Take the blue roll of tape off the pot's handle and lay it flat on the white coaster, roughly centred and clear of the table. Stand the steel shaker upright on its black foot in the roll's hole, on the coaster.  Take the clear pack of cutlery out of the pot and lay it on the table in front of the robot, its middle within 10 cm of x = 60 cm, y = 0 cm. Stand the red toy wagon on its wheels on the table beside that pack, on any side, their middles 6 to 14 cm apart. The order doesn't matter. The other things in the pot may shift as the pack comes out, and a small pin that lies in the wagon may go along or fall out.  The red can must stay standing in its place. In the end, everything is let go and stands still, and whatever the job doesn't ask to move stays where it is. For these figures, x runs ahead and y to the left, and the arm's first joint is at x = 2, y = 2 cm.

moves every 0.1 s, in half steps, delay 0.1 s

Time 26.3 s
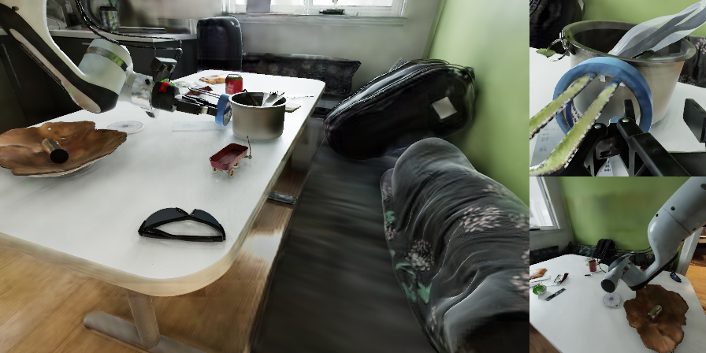C530 R465558445598521495498487401051e371467361

R512514514
R512514514
R510512512500496500460
R507510507502498500460
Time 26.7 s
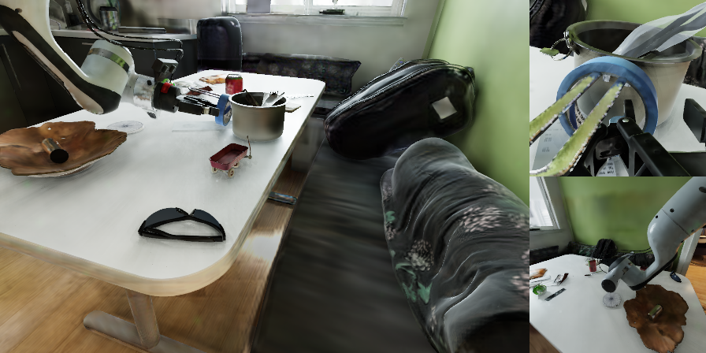C530 R466559446598521497500487401050e371468361

R503506505502500500460
R497504504502500500463
R496500501502502500472
R496498499500502500482
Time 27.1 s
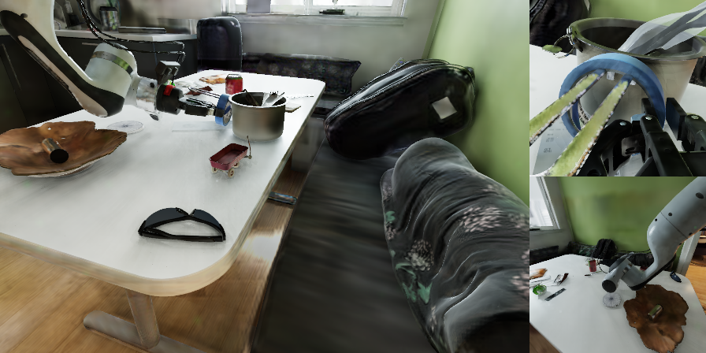C530 R467560447598521498500488401014e372470361

R496502497500502500491
R494502497500502500492
R494502497500502500492
R494502497
R496502497
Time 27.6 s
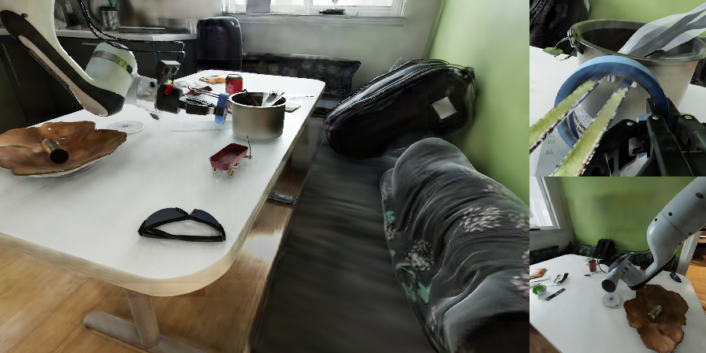C530 R467560447598521498500488401009e372470361

R497502495
R499502496
R499494496
R499484496
R499484496
R499484496
R499484496
R499484496
R499484496
R499484496
R499488494
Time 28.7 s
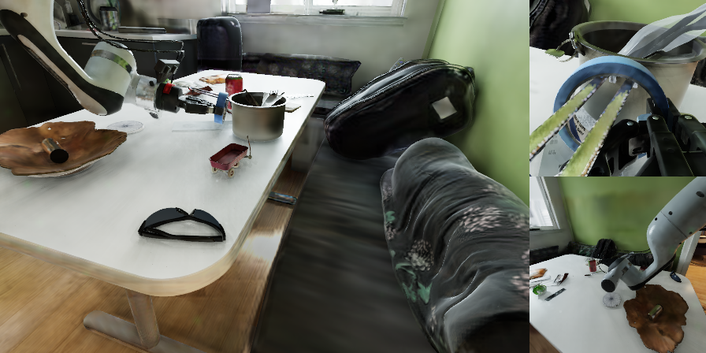C530 R467559447598521497500488401009e372470361

R499492492
R499496492
R499500494
hold
